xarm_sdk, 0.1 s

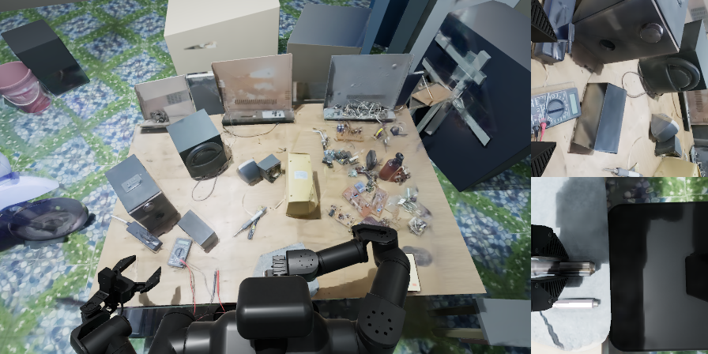R 178 -33 28, -5 0 -100, 1 100 0, 20. L 272 444 156, 75 -33 -58, -41 -91 -1, 108. Camera 43 11 1182, 49 -2 -87, -4 -100 0
right.set_servo_cartesian([177.7, -33.4, 27.7, -179.7, -3.1, 179.5])
right.set_gripper_position(159)
left.set_servo_cartesian([272.0, 444.3, 156.2, -178.5, -54.8, -25.3])
left.set_gripper_position(850)

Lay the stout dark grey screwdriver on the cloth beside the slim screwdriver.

right.set_servo_cartesian([177.5, -32.6, 22.5, -179.7, -3.1, 179.9])
right.set_gripper_position(271)
